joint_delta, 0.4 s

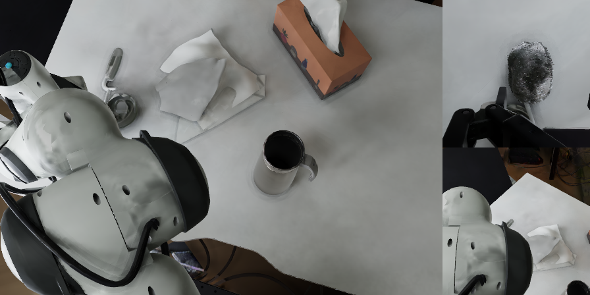R joints 31 34 19 -118 -19 150 71, 363 458 112, 0 0 -100, 14 99 0, 85. Camera 155 11 1208, 26 10 -96, 36 -93 0

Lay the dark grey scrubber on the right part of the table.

R500522490499482522478499
